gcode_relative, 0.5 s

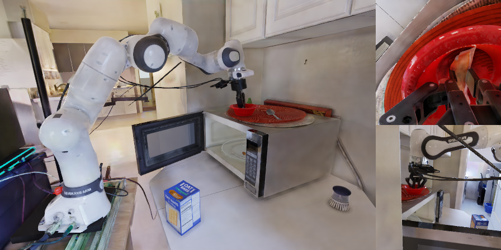R 704 262 335, 15 -9 -98, 53 85 0, 21. Camera 287 -615 537, 14 95 -27, 99 -15 -4

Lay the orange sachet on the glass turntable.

G91 G1 X0.4 Y-0.1 Z-0.4 A-0.2 B-0.1 C-0.2 S0.3
